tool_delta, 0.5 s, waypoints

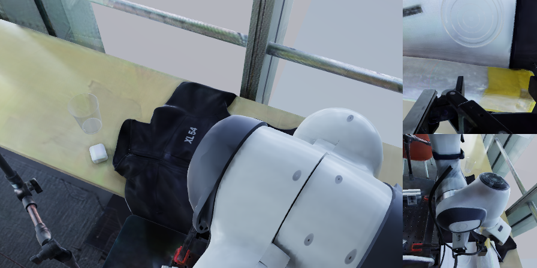R 287 932 399, 20 97 16, -92 12 37, 78. Camera 1036, 0 85 53, 100 0 0

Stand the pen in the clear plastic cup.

R429519482492530419448
